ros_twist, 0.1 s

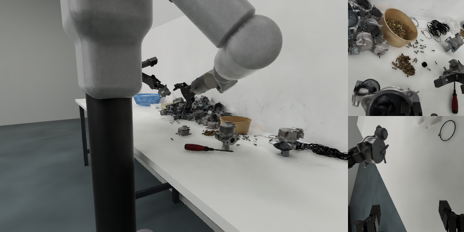R 326 140 164, 2 93 -36, 39 -34 -86, 72. L 322 295 197, 61 -68 -41, -35 -70 62, 5. Camera -156 -636 259, 49 85 -19, 86 -50 0

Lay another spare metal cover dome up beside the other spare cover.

right_twist: {linear: {x: -0.006, y: 0.002, z: 0.045}, angular: {x: 0.43, y: 0.37, z: -0.16}}
right_gripper: {position: 0.072}
left_twist: {linear: {x: -0.035, y: -0.132, z: 0.071}, angular: {x: -0.56, y: -0.29, z: -0.14}}
left_gripper: {position: 0.000}
